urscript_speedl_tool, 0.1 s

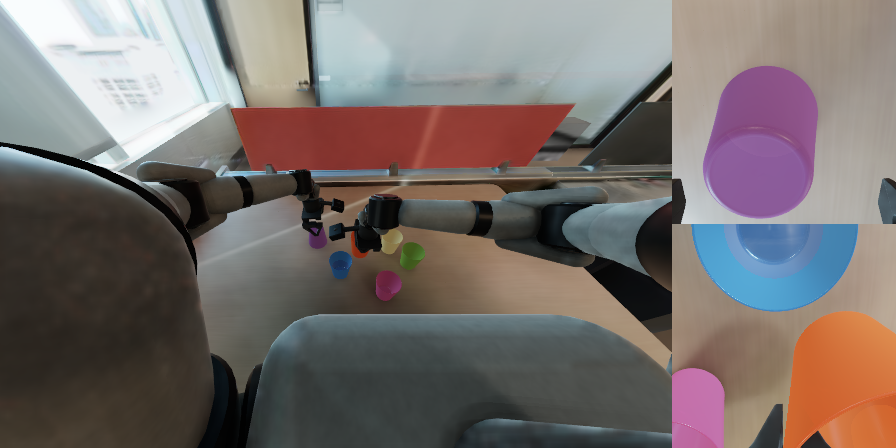R 85 488 354, -4 100 6, -1 -6 100, 4. L -74 514 487, 9 100 0, -1 0 -100, 83. Base. Camera 628, 0 72 69, 100 0 0

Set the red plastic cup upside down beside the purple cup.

speedl(in_tool([-0.002, -0.010, -0.068, 0.03, 0.57, 0.04]), a=5) # right
rq_move(255) # right
speedl(in_tool([0.001, 0.060, -0.014, -0.03, 0.66, -0.04]), a=5) # left
rq_move(17) # left
set_base([0.000, 0.000, 0.00])
